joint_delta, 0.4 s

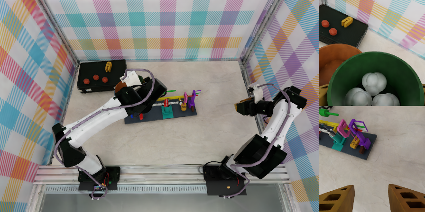R joints -41 77 74 -82 -50 -64, 256 -355 241, 54 54 -64, 51 -82 -25, 36. L joints -55 89 92 -61 -55 -71, 315 102 311, 84 23 -49, 40 -87 27, 75. Camera -163 1 960, 50 1 -87, -1 -100 -1

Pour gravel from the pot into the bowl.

R500500500500500500499 L500504506483481499460
